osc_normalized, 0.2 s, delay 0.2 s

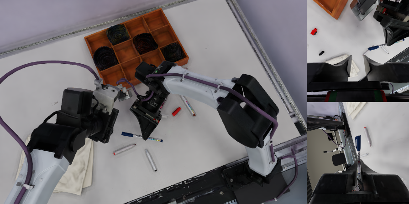R 237 8 83, -49 74 -46, 43 -25 -87, 9. L 295 118 125, 26 -33 -91, -70 -71 6, 39. Camera 152 4 755, 26 -9 -96, -34 -94 0

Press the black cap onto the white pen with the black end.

[0.101, 0.024, 0.010, -0.050, -0.207, 0.093, 1.00, 0.037, 0.039, -0.021, -0.027, 0.064, 0.217, 0.06]
